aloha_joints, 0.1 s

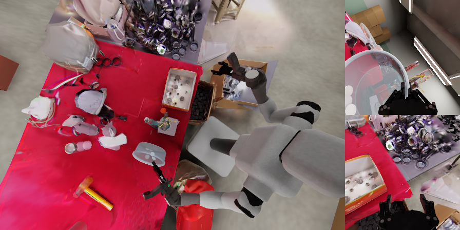R joints -8 12 16 -127 10 66 5, 455 -349 195, 80 -8 -59, -11 -99 -1, 70. L joints 14 16 -37 -84 -68 46 -57, 413 404 220, 86 -42 29, -41 -22 89, 6. Camera 425 195 1119, 8 -11 -99, -80 -60 0
[0.251, 0.285, -0.645, -1.467, -1.190, 0.804, -0.995, 0.09, -0.139, 0.218, 0.278, -2.208, 0.169, 1.144, 0.083, 1.00]

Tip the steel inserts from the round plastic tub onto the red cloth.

[0.228, 0.217, -0.651, -1.440, -1.244, 0.807, -1.001, 0.00, -0.139, 0.218, 0.278, -2.208, 0.169, 1.144, 0.083, 1.00]
